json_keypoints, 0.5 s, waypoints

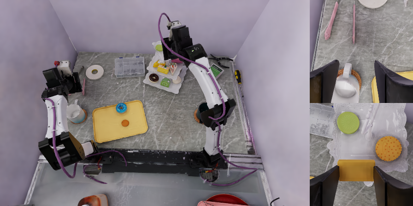R 473 -72 312, 76 29 -58, 35 -94 -1, 55. L 326 422 194, 76 13 -64, 17 -99 1, 57. Camera -161 -13 972, 46 1 -89, 4 -100 1
{"right": {"points": [381.2, -106.9, 381.7, 459.7, -37.3, 312.5, 485.9, -107.6, 312.1]}, "left": {"points": [234.5, 406.8, 270.6, 332.2, 384.0, 194.3, 319.0, 460.2, 193.8]}}

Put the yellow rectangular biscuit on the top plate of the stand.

{"right": {"points": [404.9, -99.0, 373.5, 486.3, -31.7, 308.1, 510.4, -91.2, 308.4]}, "left": {"points": [234.5, 406.9, 270.4, 331.9, 383.8, 193.8, 318.9, 460.2, 193.4]}}
